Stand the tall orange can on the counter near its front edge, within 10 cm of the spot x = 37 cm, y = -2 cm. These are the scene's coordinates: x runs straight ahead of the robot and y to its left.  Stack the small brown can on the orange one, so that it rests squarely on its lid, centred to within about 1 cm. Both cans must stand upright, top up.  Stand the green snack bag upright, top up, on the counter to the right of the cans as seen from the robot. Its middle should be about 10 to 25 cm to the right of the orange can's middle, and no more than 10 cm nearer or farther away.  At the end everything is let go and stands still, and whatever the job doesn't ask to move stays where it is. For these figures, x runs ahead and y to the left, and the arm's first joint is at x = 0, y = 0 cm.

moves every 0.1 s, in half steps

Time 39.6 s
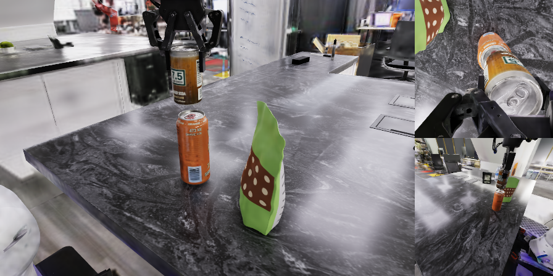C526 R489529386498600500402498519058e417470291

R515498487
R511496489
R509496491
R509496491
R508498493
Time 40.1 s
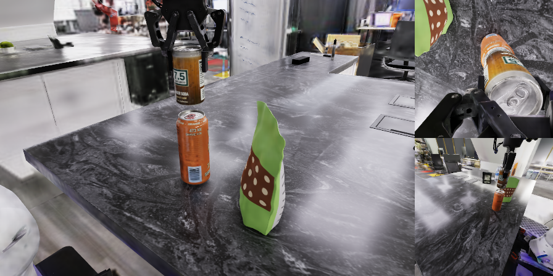C526 R490529385499600500402499519058e416470291

R504498496
hold
hold
hold
hold
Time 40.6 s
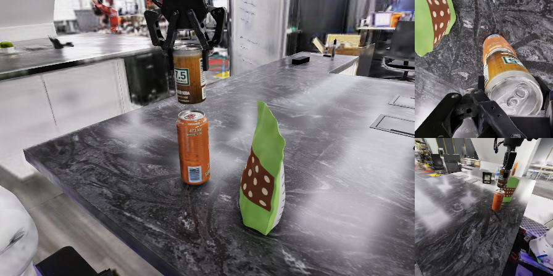C526 R490529385500600500402500518058e416470291

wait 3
R500510502
R498518502
R496522504
R498522506
R501522508
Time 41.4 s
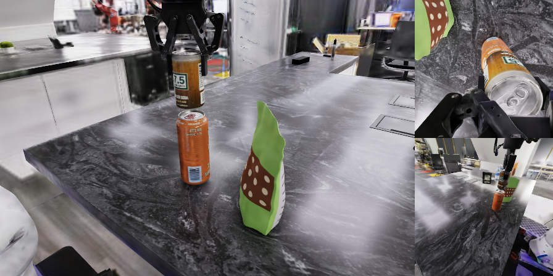C526 R490531384499600498402500518058e416470291

R503522510
R503522510
R503516508
R503510508
R503506508
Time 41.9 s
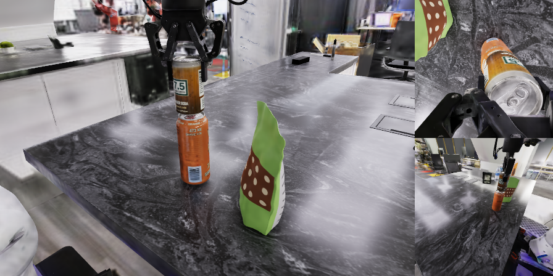C526 R489534384499600498402499518058e416470291

R503504508
R503504508
R502504506
R500502504
hold
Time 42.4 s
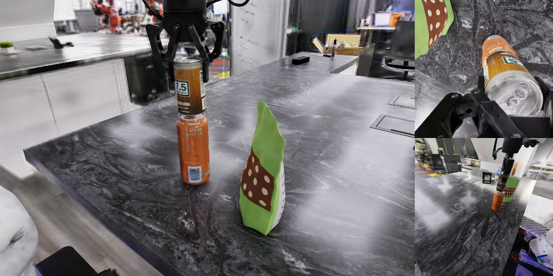C526 R490534385500600499402500518058e416470291

hold
hold
hold
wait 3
R496504502
R496506502
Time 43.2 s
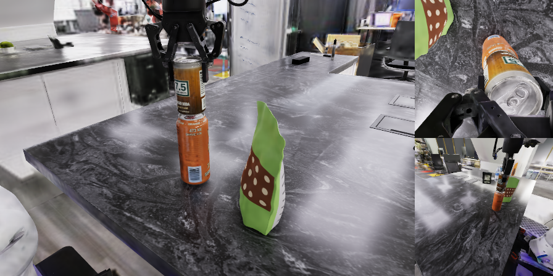C526 R490534385500600500402500519058e415470290

R496510502
R496510502
R498510502
R498508500
R498504500500500500524
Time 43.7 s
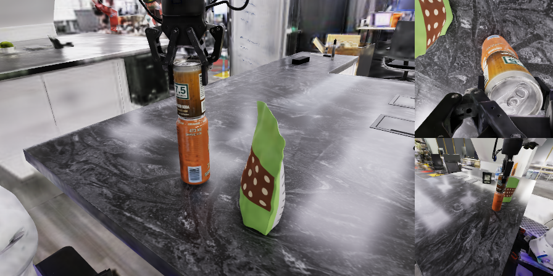C526 R490536385500600500402500519058e415470290

R498502500500500500524
R498502500500500500524
R498500500500500502517
R498500500500500502508
R498500500
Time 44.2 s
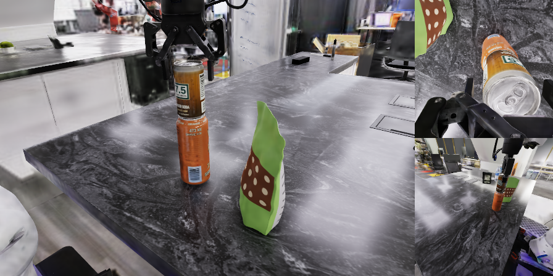C526 R490535385501600500402501519082e415470290

R498482500
R498464500
R498436500498500502507
R496414498496500504507
R494400496496500504506
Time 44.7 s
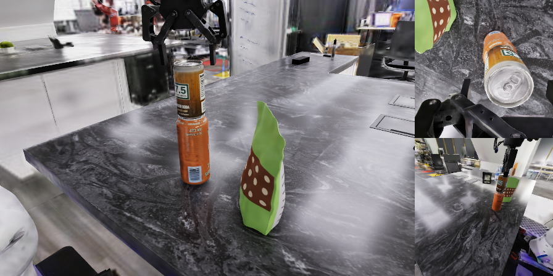C526 R490527385502600502402502519089e415470290

R496394498496500504500
R496426500494500506500
R496458502494498506500
R498486504492498507500
R498500506493498509500
